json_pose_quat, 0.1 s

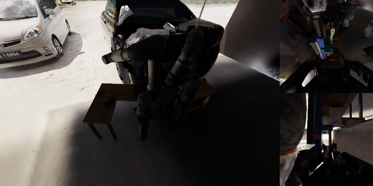R 369 76 821, 37 89 -26, -93 37 -3, 16. L 427 190 786, -22 -68 -70, -95 32 -1, 72. Camera -509 482 1448, 66 -24 -71, -35 -94 0
{"right": {"position": [0.369, 0.076, 0.821], "rotation": [0.511, -0.453, 0.653, 0.329], "gripper": 0.016}, "left": {"position": [0.427, 0.190, 0.786], "rotation": [0.313, 0.536, -0.750, 0.229], "gripper": 0.072}}

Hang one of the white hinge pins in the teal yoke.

{"right": {"position": [0.368, 0.075, 0.818], "rotation": [0.510, -0.454, 0.653, 0.329], "gripper": 0.000}}
